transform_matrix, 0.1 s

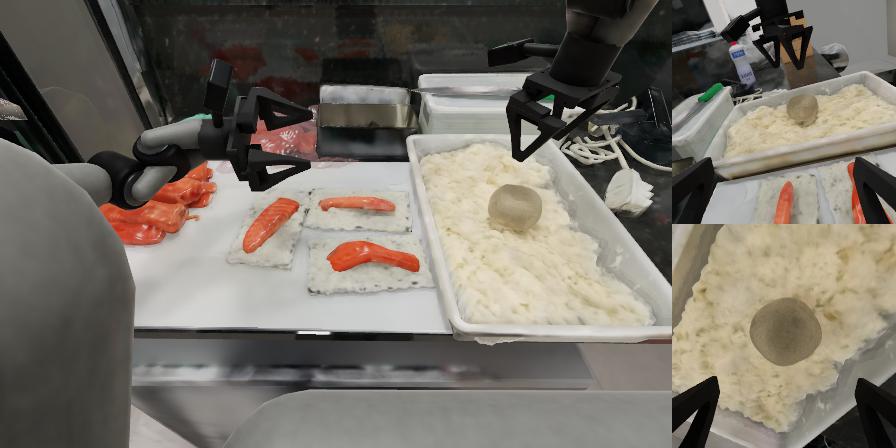R 466 -219 191, 2 0 -100, 58 -82 1, 87. L 468 108 194, 0 -100 1, -96 -1 -27, 87. Base. Camera 66 60 444, 69 1 -72, 0 -100 0
right matrix: 0.816 0.578 0.017 0.466 0.578 -0.816 0.004 -0.219 0.017 0.007 -1.000 0.191; gripper: 0.087
left matrix: -0.269 -0.963 0.004 0.468 0.007 -0.006 -1.000 0.108 0.963 -0.269 0.008 0.194; gripper: 0.087
base: 0.000 0.000 0.000

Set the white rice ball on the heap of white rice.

right matrix: 0.816 0.578 0.014 0.465 0.578 -0.816 0.003 -0.219 0.013 0.005 -1.000 0.189; gripper: 0.088
left matrix: -0.270 -0.963 0.005 0.468 0.007 -0.007 -1.000 0.108 0.963 -0.270 0.009 0.194; gripper: 0.088
